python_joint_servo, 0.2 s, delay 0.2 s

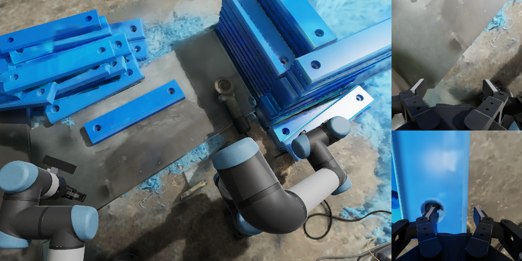R joints -266 -95 132 -127 -90 -9, 158 -633 86, -1 1 -100, -98 -22 1, 56. L joints -204 -118 113 -84 -90 18, 318 279 306, -2 1 -100, -67 -74 1, 85. Camera 66 -71 1209, 30 -13 -94, -39 -92 0
right.servo_j([-4.641, -1.656, 2.308, -2.214, -1.578, -0.152])
right.gripper.move(0.056)
left.servo_j([-3.554, -2.051, 1.974, -1.470, -1.567, 0.317])
left.gripper.move(0.085)

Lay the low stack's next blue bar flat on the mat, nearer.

right.servo_j([-4.756, -1.685, 2.230, -2.080, -1.443, -0.259])
